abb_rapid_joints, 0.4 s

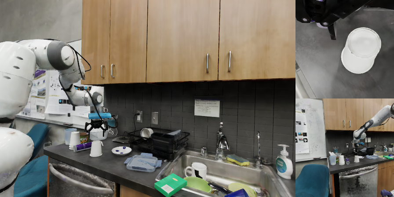R joints 6 13 11 -113 -3 127 -32, 577 173 119, 0 0 -100, 77 -64 0, 88. Camera -170 -539 400, 91 41 -1, 41 -91 2
MoveAbsJ [6.1,13.3,11.2,-112.6,-3.3,126.6,-31.9], vmax, fine, tool0;
g_MoveTo 88.5;

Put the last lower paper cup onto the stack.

MoveAbsJ [6.7,17.8,10.5,-114.4,-4.5,132.7,-31.0], vmax, fine, tool0;
g_MoveTo 88.6;
